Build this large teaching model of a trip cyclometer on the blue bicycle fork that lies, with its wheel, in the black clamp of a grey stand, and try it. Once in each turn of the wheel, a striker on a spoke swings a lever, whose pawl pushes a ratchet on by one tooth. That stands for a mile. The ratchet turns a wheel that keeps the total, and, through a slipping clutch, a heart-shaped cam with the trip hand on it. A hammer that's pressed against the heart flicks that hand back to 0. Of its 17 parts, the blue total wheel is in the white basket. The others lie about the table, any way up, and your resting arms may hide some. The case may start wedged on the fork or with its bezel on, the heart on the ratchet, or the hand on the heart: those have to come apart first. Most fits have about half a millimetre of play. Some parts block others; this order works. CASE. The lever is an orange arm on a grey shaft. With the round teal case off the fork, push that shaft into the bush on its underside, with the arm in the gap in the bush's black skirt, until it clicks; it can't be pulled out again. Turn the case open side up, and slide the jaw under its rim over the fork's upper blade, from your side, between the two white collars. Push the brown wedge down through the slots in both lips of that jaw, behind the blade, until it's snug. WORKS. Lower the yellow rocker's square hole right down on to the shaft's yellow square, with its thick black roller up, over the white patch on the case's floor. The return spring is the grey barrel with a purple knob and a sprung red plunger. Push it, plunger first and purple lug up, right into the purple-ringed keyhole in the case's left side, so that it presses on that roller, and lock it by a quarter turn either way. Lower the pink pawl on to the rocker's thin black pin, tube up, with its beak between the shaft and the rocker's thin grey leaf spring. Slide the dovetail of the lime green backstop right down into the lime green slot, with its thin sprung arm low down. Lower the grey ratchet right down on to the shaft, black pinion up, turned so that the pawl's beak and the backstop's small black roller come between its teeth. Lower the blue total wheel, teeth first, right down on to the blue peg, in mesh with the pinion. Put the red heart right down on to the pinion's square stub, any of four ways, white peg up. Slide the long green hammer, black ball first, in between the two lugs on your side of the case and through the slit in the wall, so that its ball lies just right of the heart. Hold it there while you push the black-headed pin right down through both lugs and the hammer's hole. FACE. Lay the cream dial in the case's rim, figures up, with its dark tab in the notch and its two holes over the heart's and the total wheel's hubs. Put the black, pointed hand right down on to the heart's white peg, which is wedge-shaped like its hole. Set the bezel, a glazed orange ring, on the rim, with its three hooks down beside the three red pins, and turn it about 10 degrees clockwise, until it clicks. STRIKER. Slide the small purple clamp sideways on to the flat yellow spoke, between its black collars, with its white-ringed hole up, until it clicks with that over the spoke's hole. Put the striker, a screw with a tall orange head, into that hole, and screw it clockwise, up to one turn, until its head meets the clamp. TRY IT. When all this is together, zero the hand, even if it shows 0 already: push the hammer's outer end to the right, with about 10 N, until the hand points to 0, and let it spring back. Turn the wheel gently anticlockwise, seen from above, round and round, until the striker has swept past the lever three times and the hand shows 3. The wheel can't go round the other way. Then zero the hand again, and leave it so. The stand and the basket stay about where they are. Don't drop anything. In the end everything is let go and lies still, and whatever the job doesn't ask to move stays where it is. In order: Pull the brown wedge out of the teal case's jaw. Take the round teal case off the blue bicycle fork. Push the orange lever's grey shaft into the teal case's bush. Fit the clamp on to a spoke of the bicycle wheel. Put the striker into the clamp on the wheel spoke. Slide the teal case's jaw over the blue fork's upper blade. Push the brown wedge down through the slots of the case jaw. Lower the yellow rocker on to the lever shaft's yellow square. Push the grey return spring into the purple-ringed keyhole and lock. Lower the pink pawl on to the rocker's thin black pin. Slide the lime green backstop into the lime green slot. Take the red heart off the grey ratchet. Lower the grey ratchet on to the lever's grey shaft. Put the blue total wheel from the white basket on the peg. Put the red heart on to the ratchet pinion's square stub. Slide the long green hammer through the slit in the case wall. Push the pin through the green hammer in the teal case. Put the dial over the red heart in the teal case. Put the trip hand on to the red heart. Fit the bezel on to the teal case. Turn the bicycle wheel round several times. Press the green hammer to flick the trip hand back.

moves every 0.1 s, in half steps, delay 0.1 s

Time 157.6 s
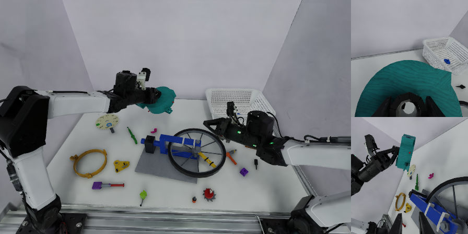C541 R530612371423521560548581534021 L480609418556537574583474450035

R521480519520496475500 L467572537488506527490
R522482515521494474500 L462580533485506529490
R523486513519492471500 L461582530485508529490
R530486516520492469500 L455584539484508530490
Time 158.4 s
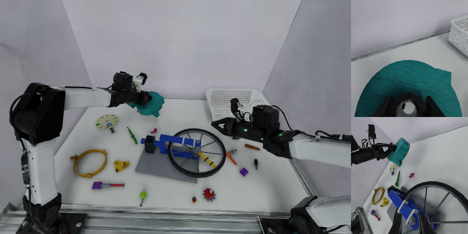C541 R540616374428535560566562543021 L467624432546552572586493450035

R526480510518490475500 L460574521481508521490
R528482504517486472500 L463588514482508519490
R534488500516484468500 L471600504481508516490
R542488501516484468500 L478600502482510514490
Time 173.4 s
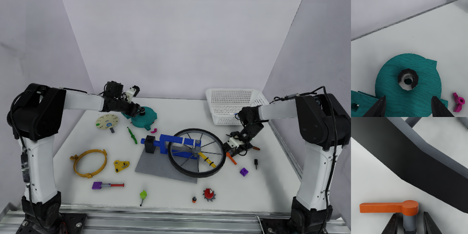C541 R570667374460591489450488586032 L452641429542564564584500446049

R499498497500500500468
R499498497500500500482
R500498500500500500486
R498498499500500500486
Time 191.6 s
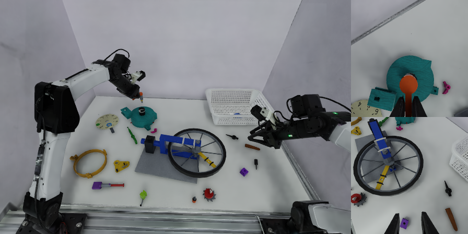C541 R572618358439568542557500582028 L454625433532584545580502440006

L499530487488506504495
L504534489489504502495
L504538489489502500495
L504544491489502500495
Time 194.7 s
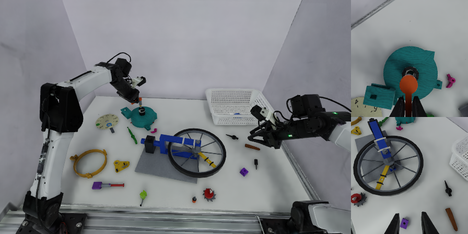C541 R572618358439568542557500582028 L452632431529588538578501437006

L500514500
L500516500
L500520500
L500524500
L499524502
L500526504
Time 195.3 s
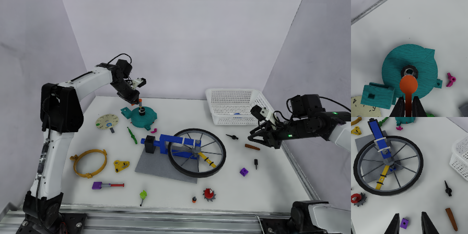C541 R572618358439568542557500582028 L452633431528589536578501437006

L502530507505500504495
L502536507505500504495
L501534509507500505495
L500536504504500506495
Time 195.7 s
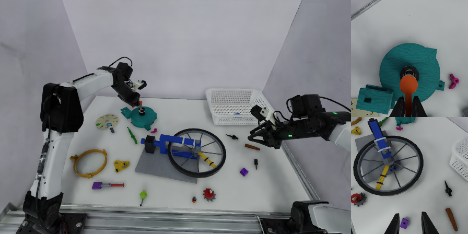C541 R572618358439568542557500582028 L453637431528589536578501437006

L500534504505500504495
L500532504505500504495
L499532502
L497524501504498506495
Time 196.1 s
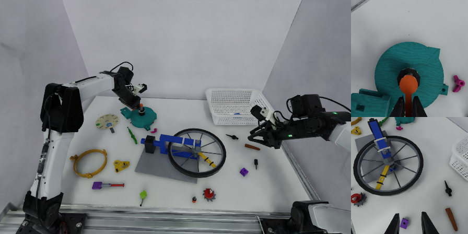C541 R572618358439568542557500582028 L453642431529589536578501437006

L499522504504498506495
L499522504505498504495
L499524504505498504495
L499522504
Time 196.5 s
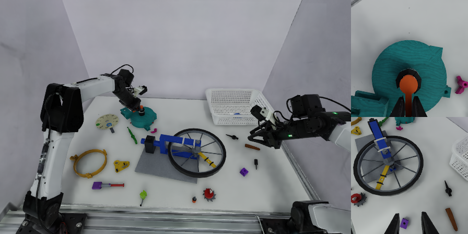C541 R572618358439568542557500582028 L453644431528589536578501437006

L497518501
L496516499
L497516497
L495516496500500506495
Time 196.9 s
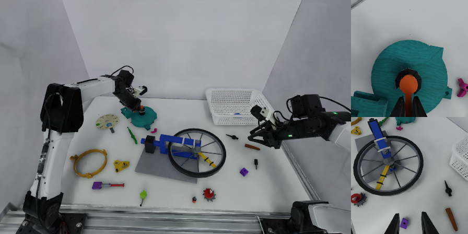C541 R572618358439568542557500582028 L453645432529588538578501438006

L495514496500500506495
L497514497
L498512495
L498512495
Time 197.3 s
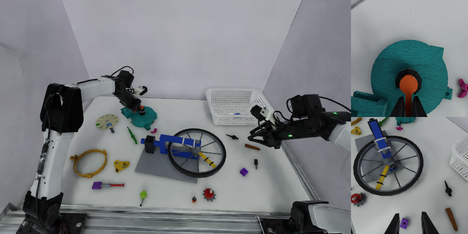C541 R572618358439568542557500582028 L453645432529588538578502438006

L498510495
L498510495
L498510495
L498510495
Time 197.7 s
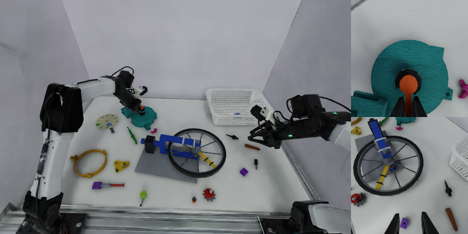C541 R572618358439568542557500582028 L453645432528588539578503438006

L498510495
L496510494
L498510495
L498510495
L498510495
L498502499499500502514
L501496503500500500510
L496488499501500498508
L496468499502500494500
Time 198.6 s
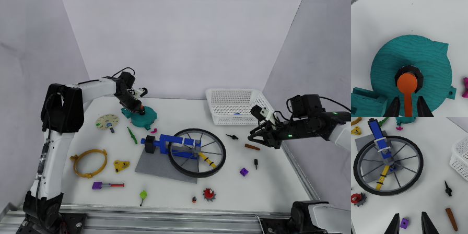C541 R572618358439568542557500582028 L452648431524589538579505438016

L493440497507500492500
L489418494508502490500
L494416498511502489500
L498410506514502486500
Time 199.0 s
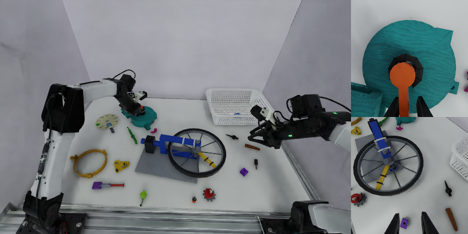C541 R572618358439568542557500582028 L450650427521592533579504438016

L502410511518502486500
L503418516516502485500
L504424517516502487500
L506424519516502485500
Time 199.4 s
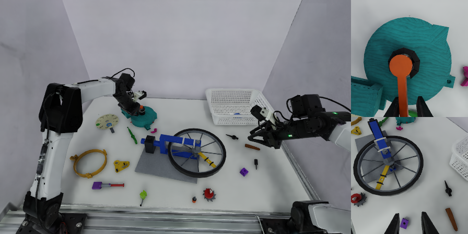C541 R572618358439568542557500582028 L450648427521592533579504438016

L506426517516502487500
L506436517513502488500
L503458516510500491500
L501484513507500494500
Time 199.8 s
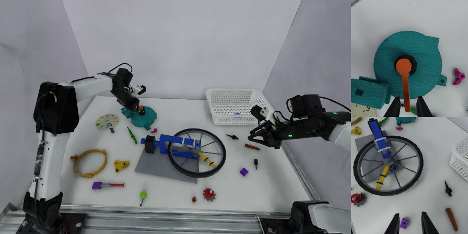C541 R572618358439568542557500582028 L451640428526589538578504438016

L500506506
L500510504
L501512503
L502512501
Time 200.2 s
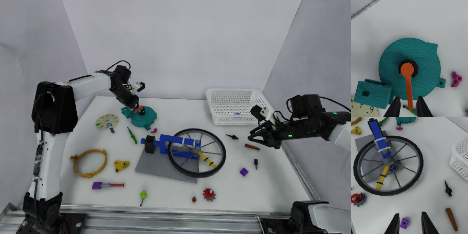C541 R572618358439568542557500582028 L451638429528587540578503438016

L500514500
L499514497
L500514496
L500512496
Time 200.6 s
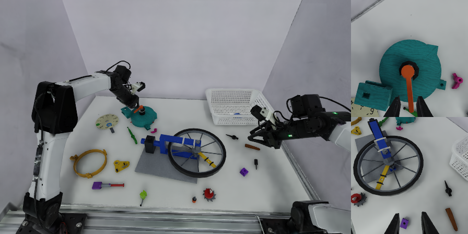C541 R572618358439568542557500582028 L451638429528587540578504438016

L499508497
L500506500
L500504500
L500504500
L500504500
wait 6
L519496522499498497484
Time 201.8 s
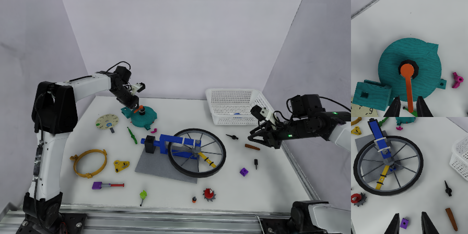C541 R572618358439568542557500582028 L451638429528587540578503438016

L536492541498498495484
L544486553497496492493
L535494532494496493500
L523502500489498496500
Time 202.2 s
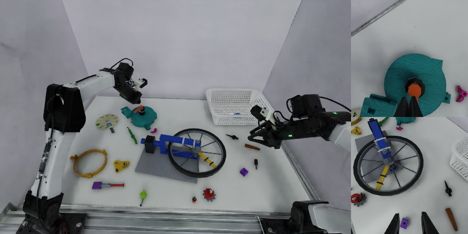C541 R572618358439568542557500582028 L454636438529585543579504439000

L515506482488500498500
L513508483493500497500
L513516488495500496500
L515522489495500496500
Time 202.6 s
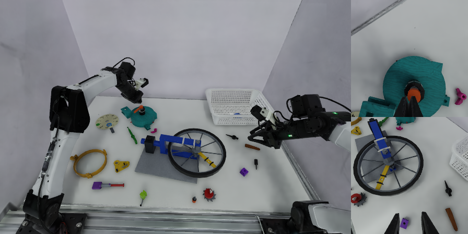C541 R572618358439568542557500582028 L455637438529586541579503439000

L514526490
L517520496
L517518500
L517510500
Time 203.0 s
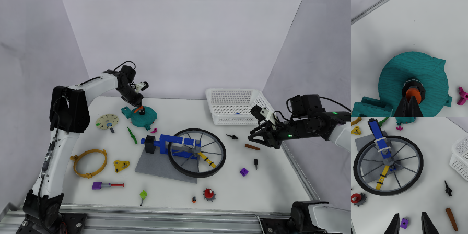C541 R572618358439568542557500582028 L455642437528588539580502439000

L516510497
L515512495
L515516495
L515514495
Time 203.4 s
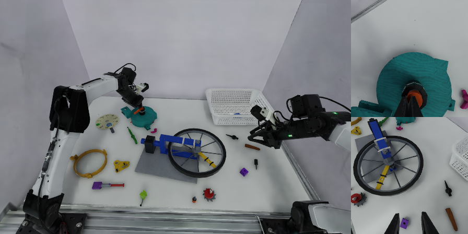C541 R572618358439568542557500582028 L455644437528587540580502439000

L517510496
L515512495
L515508495
L512508492
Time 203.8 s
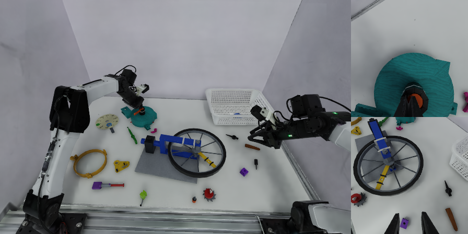C541 R572618358439568542557500582028 L455646438529587541579502439000

L509508488
L509508488
L509508486
L509508486
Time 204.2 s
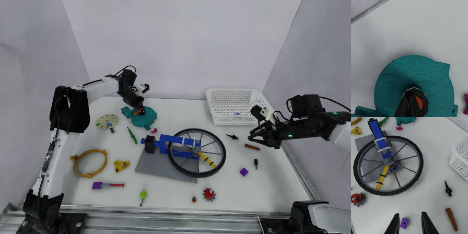C541 R572618358439568542557500582028 L456646439529586541579502439000

L508508486
L508508486
L506508485494500500500
L506506485494502500500
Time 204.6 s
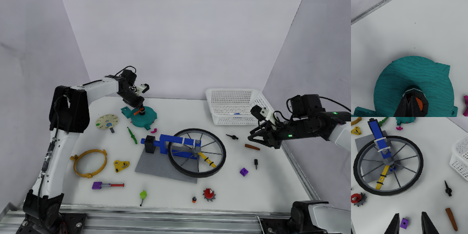C541 R572618358439568542557500582028 L456646439530586542580502440000

L505506487494502500500
L505506487
L502506488
L502506490
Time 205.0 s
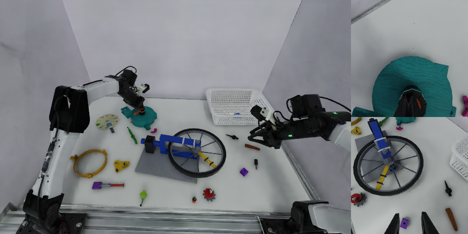C541 R572618358439568542557500582028 L456646438530586542580501440000

L500506489
L500504494
L500504494
L498504495
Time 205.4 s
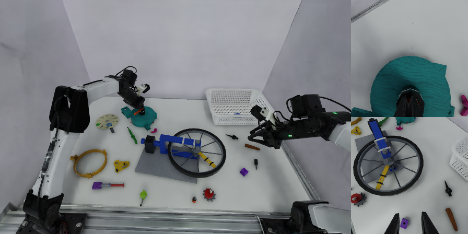C541 R572618358439568542557500582028 L457646438531586541580500440000

L498504495
L497504497
L496504499
L496504499
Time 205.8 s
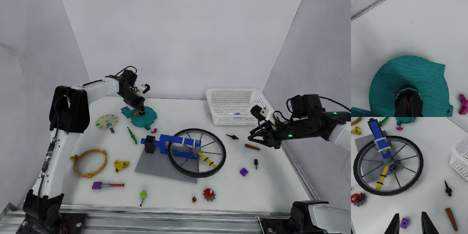C541 R572618358439568542557500582028 L457646438531586541580500439000

L496504499
L496504499
L496504499
L496504499
L496504499
L498504499
L498504499
L496478499
L496454499
L496432499
L500410513507498498500
L505416532517498496500
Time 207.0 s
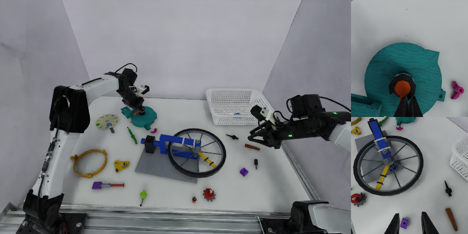C541 R572618358439568542557500582028 L456644432529590532579497439000

L506436541521498495500
L506460541519498494500
L507470543521498495500
L507464550524498494500
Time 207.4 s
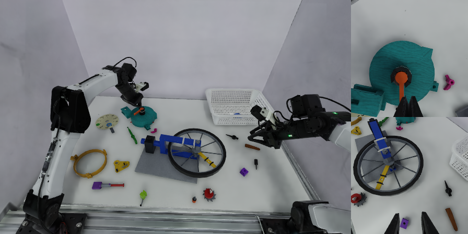C541 R572618358439568542557500582028 L455639430528591530579496439000

L510458553526498493500
L510458553526498493500
L508466546524498494500
L504476540519498494500
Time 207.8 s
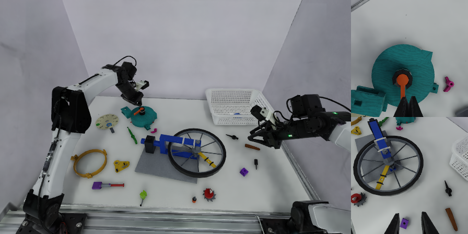C541 R572618358439568542557500582028 L456637432529590533579497439000

L503484531517498496500
L502488524512498496500
L500492517507500498500
L498498506
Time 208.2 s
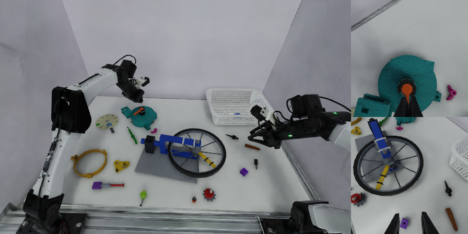C541 R572618358440568542557500582028 L457634436530587539579500439000

hold
L499502497
hold
hold
L499502497
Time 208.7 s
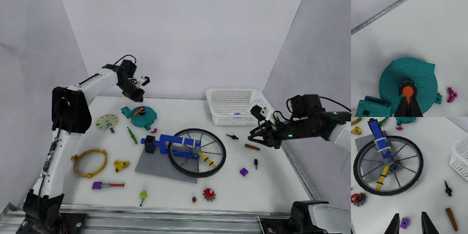C541 R572618358440568542557500582028 L457634437530586540579500439000

L498502495
L498504495
L498504493
L498504495
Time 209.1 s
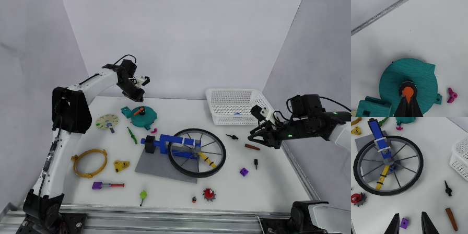C541 R572618358440568542557500582028 L457634437530587540579500439000

L500502496
hold
hold
hold
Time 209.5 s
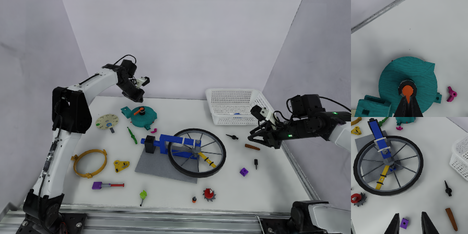C541 R572618358440568542557500582028 L457634437530587539579500439000

hold
R500518500500492487500
R499538497500482477500
R501554496500474466500
R500560494500468460500
R503556493504464456506
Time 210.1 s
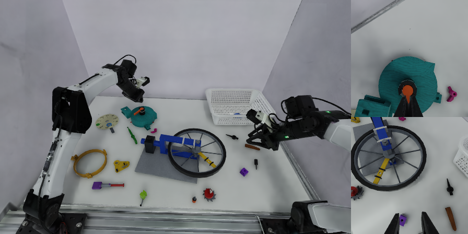C541 R572623358443574537551497586028 L457634437530587539579500439000

R505552491504462456506
R507548492505460457506
R510546491503460458500
R511546487503458458500
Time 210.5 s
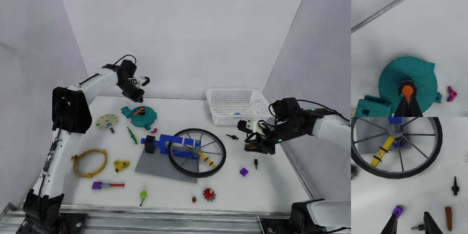C541 R572632356453584527533489594034 L457634437530587539579500439000

R511544487502458460500
R514542486502456460505
R515540484500456461505
R515538484500454461505
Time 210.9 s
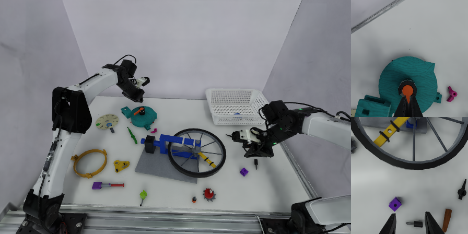C541 R574639355464591518511485598038 L457634437530587539579500439000

R515536482497454463500
R518534481496454464500
R518534481496454464500
R520532480494452466500
